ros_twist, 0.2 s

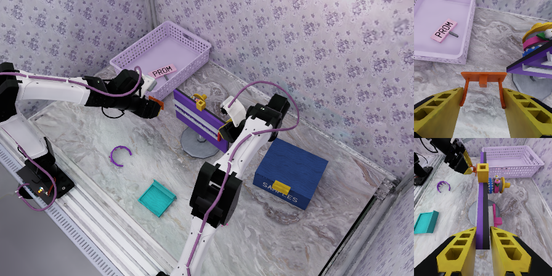R 444 -89 177, 0 78 -62, 100 0 -1, 18. L 377 195 111, 66 -1 -75, 10 -99 11, 58. Camera -68 -481 1057, 42 38 -82, 67 -74 -1

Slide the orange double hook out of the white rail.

right_twist: {linear: {x: -0.002, y: -0.001, z: -0.001}, angular: {x: -0.01, y: 0.01, z: 0.00}}
right_gripper: {position: 0.018}
left_twist: {linear: {x: -0.050, y: 0.060, z: 0.010}, angular: {x: -0.64, y: 0.87, z: 0.71}}
left_gripper: {position: 0.053}
